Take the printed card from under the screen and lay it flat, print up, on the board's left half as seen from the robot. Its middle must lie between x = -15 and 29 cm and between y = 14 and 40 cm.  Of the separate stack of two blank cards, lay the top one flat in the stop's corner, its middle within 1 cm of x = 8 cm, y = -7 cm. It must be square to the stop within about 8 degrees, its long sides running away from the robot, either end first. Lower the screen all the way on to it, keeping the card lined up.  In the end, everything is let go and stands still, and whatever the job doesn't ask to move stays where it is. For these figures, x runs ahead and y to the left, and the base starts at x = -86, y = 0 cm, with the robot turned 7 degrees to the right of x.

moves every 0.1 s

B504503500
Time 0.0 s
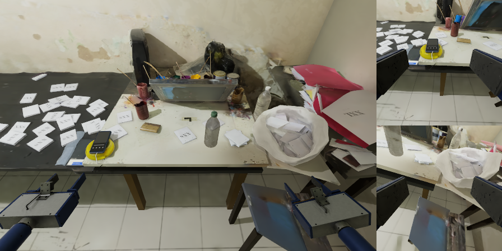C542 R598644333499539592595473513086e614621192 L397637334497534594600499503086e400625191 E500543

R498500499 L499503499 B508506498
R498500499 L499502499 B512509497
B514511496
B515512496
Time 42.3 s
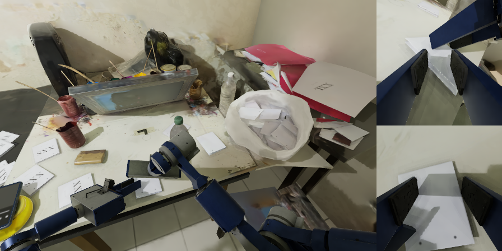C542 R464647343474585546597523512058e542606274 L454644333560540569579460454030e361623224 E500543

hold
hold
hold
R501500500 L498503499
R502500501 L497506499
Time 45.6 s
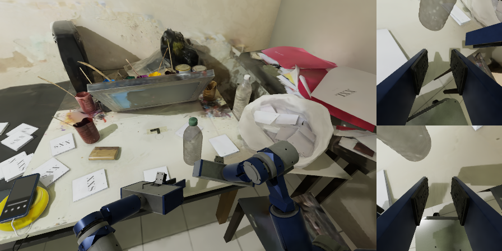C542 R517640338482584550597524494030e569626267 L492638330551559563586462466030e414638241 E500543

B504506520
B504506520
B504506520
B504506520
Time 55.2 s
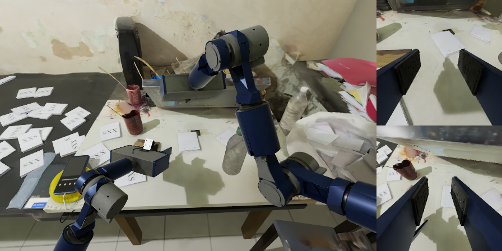C542 R493581375477571566596506527030e547581297 L476627356537554576592489463053e424635252 E500543

R494448534507494497500 L487493473504500506518
R498458548506495497500 L489494478503500505515
R501484548504497498500 L491495481503500505517
R500503545503498499500 L491495483503500504513e504503481
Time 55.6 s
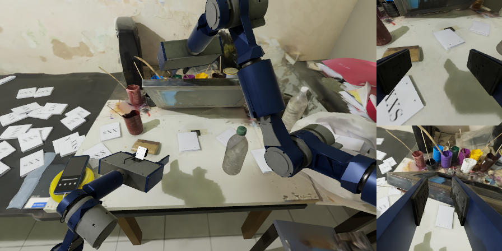C542 R491569394474567570594501534030e548566302 L472624346533553578593498462080e422636246 E500543

R501516531 L494498488502500503507e508501483
R501516518 L496499493
R501510507 L498500497
R501503502
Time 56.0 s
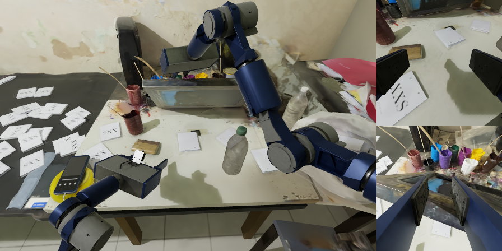C542 R491574400474567570594500535030e549565303 L470624344532553579593499462085e423637242 E500543

hold
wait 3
R501507494
R501513488
R501520482
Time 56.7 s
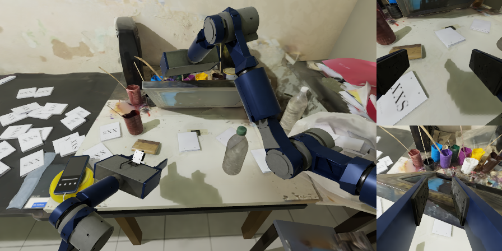C542 R491576397474566571594500534030e549570302 L470624344532553579593500463085e423637242 E500543

R501523478
R501531472499498499500
R501536466
R502542464500498500500
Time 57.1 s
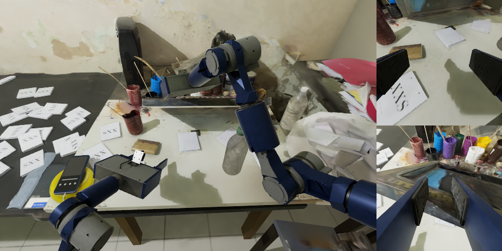C542 R491588385473566570593500536030e551586297 L470624344532553579593500463085e423637242 E500543

R501547465500497500500
R501550468499497499500
R502551471499498499500
R502548476500498500500
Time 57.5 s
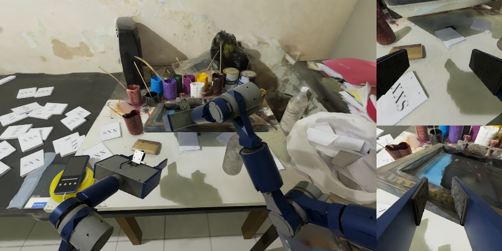C542 R491608372470566569592500540030e557605289 L470624344532553579593500463085e423637242 E500543

R501546480500498500500
R501541485499498500500e510527477
R501536488e508522479
R501530491500499500500
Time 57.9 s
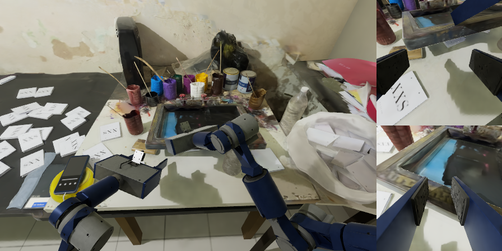C542 R492623367468566568591501542030e562615280 L470624344532553579593500463085e423637242 E500543

R501528493500498499500
R501525494
R501523495
R501517496
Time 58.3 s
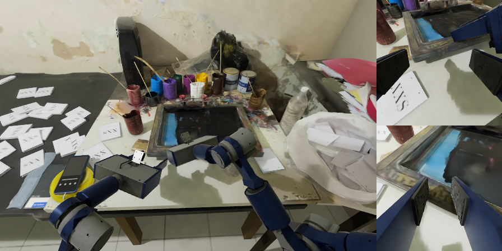C542 R492632365467566568590500543030e565620276 L470624344532553579593500463085e423637242 E500543

R501512498
R500508499
R500506499
R501505499
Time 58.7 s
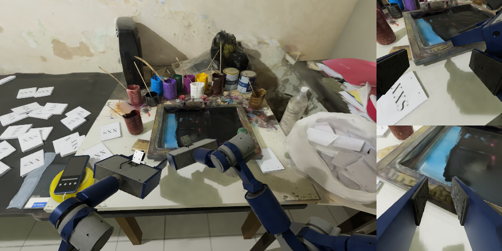C542 R492635364467566568590500543030e566621275 L470624344532553579593500463085e423637242 E500543

R501504499
R500503500
R500502500
R501503499
R501503499
R501502500
R501502500
R501502499
R501502499
R500502500
R500502500
R501502499
R501502499
R501502500
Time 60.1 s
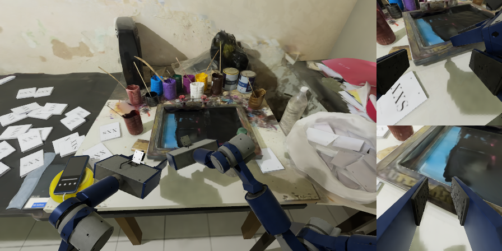C542 R491635364467565568590500543030e566621275 L470624344532553579593500463085e423637242 E500543

R501494499500499500506
R501486497500499500506
R501473492500500500522
R500462489500500500520
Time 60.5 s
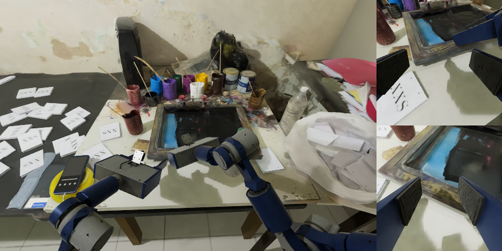C542 R492629361467567567590500544051e565619276 L470624344532553579593500463085e423637242 E500543

R499461484500500500528
R500465479500500500522
R500475483501500500516
R500484489501500500510
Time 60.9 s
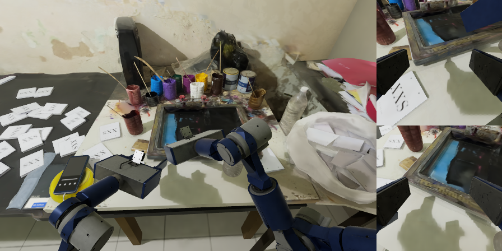C542 R493616354468567567590499544084e561616278 L470624344532553579593500463085e423637242 E500543

R500493495
R500498499
hold
Re496501497
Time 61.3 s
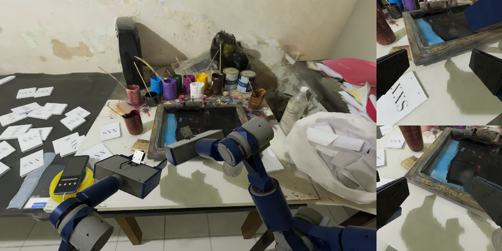C542 R493615353468567567590499544085e560616278 L470624344532553579593500463085e423637242 E500543

Re496501497
hold
hold
hold
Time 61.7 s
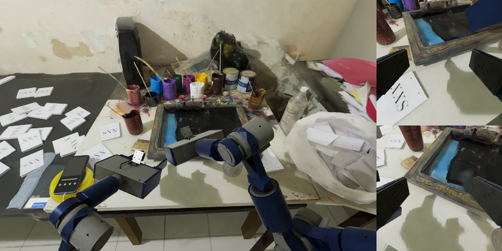C542 R493615353468567567590499544085e559616278 L470624344532553579593500463085e423637242 E500543

hold
hold
hold
hold
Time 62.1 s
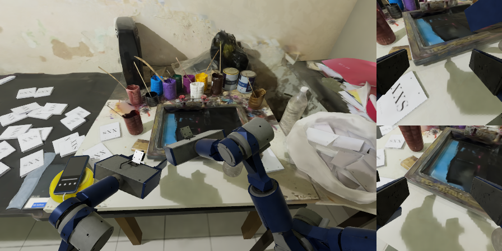C542 R493615353468567567590499544085e559616278 L470624344532553579593500463085e423637242 E500543

hold
hold
hold
hold
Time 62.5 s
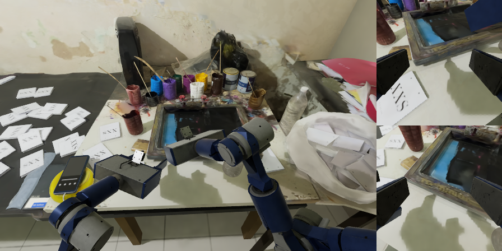C542 R493615353468567567590499544085e559616278 L470624344532553579593500463085e423637242 E500543

done
